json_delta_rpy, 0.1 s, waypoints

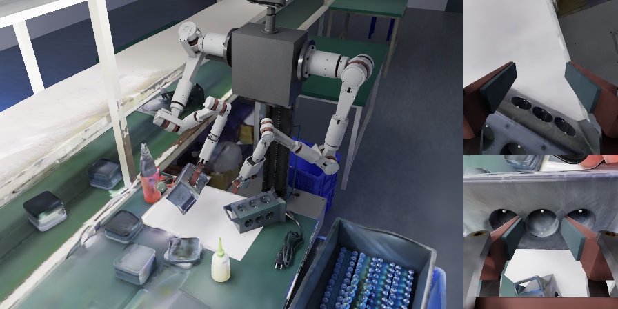R 456 -105 178, 45 -23 -86, -86 -38 -34, 46. L 322 34 92, -1 -36 -93, -96 27 -9, 61. Camera 1499 621 1166, -73 -39 -56, -47 88 0

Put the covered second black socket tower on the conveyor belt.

{"right": {"position": {"x": -1.4, "y": -2.0, "z": 3.6}, "rotation": {"roll": -2.5, "pitch": -2.5, "yaw": 1.0}, "grip": 0.40}, "left": {"position": {"x": 10.6, "y": 8.4, "z": 8.9}, "rotation": {"roll": 1.5, "pitch": -0.1, "yaw": -2.5}, "grip": 0.87}}
